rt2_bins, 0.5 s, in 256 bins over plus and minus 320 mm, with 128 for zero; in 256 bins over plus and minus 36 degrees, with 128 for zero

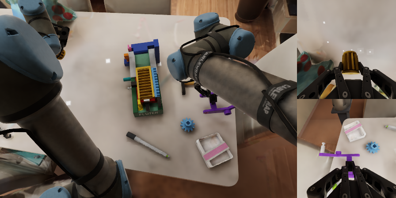R 454 -134 88, -38 -25 -89, -21 96 -18, 15. L 615 613 119, 16 33 -93, -98 -6 -19, 57. Camera 84 12 758, 45 15 -88, 16 -98 -8

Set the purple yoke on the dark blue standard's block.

0 128 128 128 128 128 128 255 117 54 152 40 100 124 205
